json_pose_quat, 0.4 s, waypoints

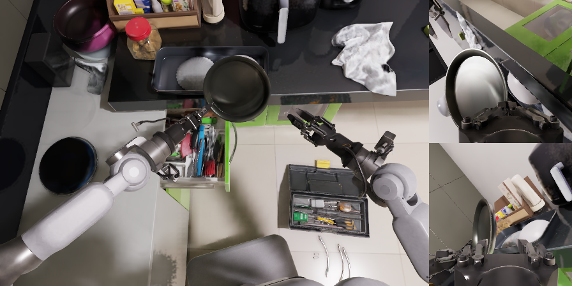R 465 -264 253, 84 54 -2, 41 -67 -62, 50. L 565 -61 234, 54 -79 -29, 31 51 -80, 2. Camera 146 -37 1004, 37 -1 -93, -26 -96 -10
{"right": {"position": [0.465, -0.264, 0.253], "rotation": [0.407, -0.714, 0.036, -0.569], "gripper": 0.050}, "left": {"position": [0.565, -0.061, 0.234], "rotation": [0.330, -0.012, 0.804, -0.494], "gripper": 0.002}}

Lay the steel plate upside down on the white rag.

{"right": {"position": [0.470, -0.260, 0.255], "rotation": [0.438, -0.706, 0.054, -0.554], "gripper": 0.045}, "left": {"position": [0.569, -0.077, 0.238], "rotation": [0.337, 0.003, 0.795, -0.503], "gripper": 0.000}}
